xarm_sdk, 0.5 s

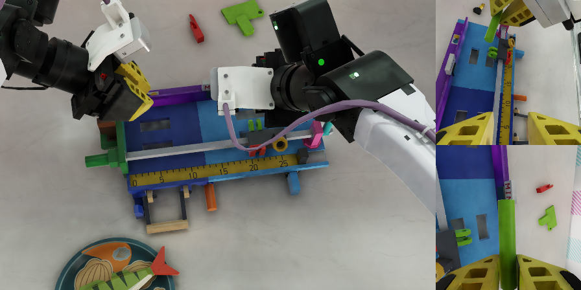R 389 -95 189, 47 31 -82, 86 5 51, 11. L 355 67 229, -3 -80 -60, -94 -18 29, 26. Camera 3 2 859, 40 -5 -91, -3 -100 4
right.set_servo_cartesian([388.8, -94.7, 189.3, 148.1, -13.8, 101.9])
right.set_gripper_position(102)
left.set_servo_cartesian([355.2, 66.8, 228.7, 154.7, -48.1, -59.5])
left.set_gripper_position(238)

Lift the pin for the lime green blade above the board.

right.set_servo_cartesian([370.5, -29.7, 217.9, 137.3, -12.2, 119.5])
right.set_gripper_position(0)
left.set_servo_cartesian([355.3, 66.9, 228.5, 154.7, -48.1, -59.5])
left.set_gripper_position(240)
